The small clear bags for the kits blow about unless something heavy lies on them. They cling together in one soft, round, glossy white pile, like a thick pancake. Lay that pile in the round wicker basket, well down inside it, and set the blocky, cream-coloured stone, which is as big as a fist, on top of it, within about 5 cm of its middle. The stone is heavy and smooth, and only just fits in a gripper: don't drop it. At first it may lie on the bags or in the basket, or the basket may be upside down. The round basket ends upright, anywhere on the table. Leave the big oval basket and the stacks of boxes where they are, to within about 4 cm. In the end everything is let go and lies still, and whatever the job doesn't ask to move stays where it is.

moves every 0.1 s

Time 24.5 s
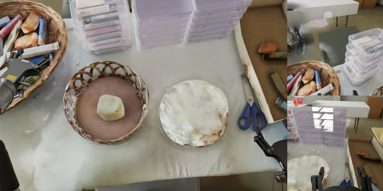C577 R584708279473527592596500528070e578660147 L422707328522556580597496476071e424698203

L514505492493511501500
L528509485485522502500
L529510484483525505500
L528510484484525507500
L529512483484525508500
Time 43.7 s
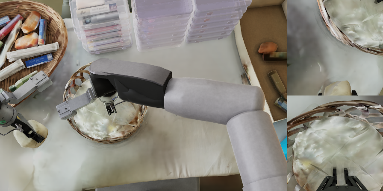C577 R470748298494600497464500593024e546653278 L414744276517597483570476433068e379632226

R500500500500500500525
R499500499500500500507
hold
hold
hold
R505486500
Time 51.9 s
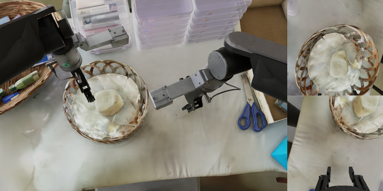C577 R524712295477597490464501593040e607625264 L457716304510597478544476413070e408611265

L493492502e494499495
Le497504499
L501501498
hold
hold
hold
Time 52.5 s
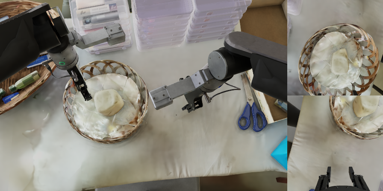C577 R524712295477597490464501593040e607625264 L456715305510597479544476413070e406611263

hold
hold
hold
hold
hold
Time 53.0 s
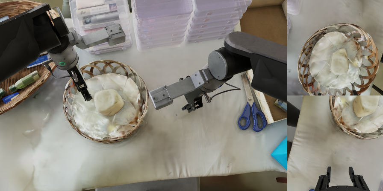C577 R524712295477597490464501593040e607625264 L456715304510597478544476413070e406611263

hold
hold
hold
hold
hold
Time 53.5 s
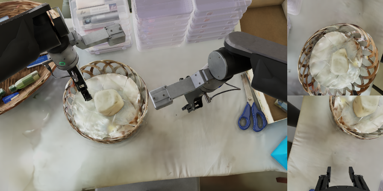C577 R524712295477597490464501593040e607625264 L456715304510597478544476413070e406611263

hold
hold
hold
hold
hold
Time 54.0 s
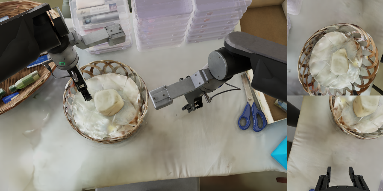C577 R524712295477597490464501593040e607625264 L456716304510597478544476413070e406611263

done
